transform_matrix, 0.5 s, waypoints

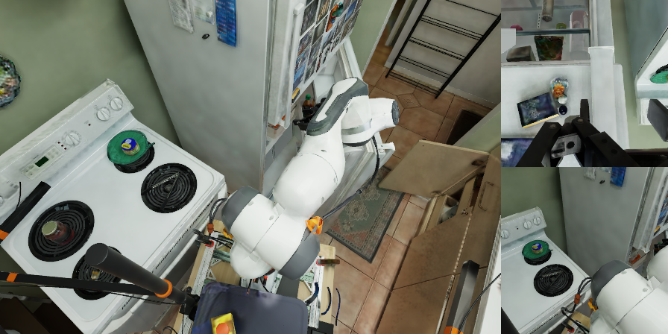R 445 -25 372, 33 71 -62, -90 43 0, 62. Camera -249 -5 1138, 50 12 -86, 24 -97 0
matrix: -0.266 -0.904 0.335 0.445 -0.563 0.428 0.707 -0.025 -0.782 0.000 -0.623 0.372; gripper: 0.062

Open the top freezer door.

matrix: -0.263 -0.904 0.338 0.475 -0.559 0.428 0.710 0.023 -0.787 -0.002 -0.617 0.329
